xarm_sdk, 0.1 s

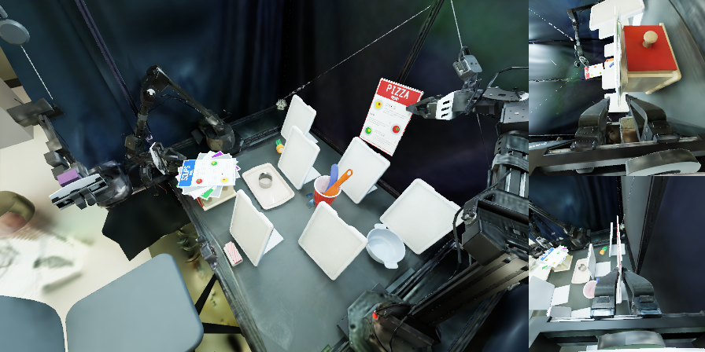R 369 -111 400, 2 89 -46, 98 -10 -14, 1. L -208 360 121, 67 -74 0, -1 0 -100, 28. Camera -306 -332 772, 37 53 -77, 82 -58 0
right.set_servo_cartesian([369.4, -111.3, 400.0, -162.7, -60.9, 68.9])
right.set_gripper_position(20)
left.set_servo_cartesian([-207.9, 359.8, 120.7, -90.1, -0.4, -137.9])
left.set_gripper_position(394)

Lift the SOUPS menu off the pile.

right.set_servo_cartesian([369.4, -111.3, 399.9, -162.6, -60.8, 68.8])
right.set_gripper_position(0)
left.set_servo_cartesian([-203.8, 357.6, 120.7, -89.7, -0.1, -137.3])
left.set_gripper_position(389)
